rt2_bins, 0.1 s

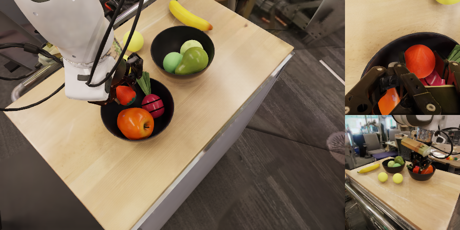R 603 -180 66, -4 17 -98, 16 97 16, 43. Camera 891 -336 557, -30 34 -89, 75 66 0

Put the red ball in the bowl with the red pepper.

0 128 128 125 128 128 128 248
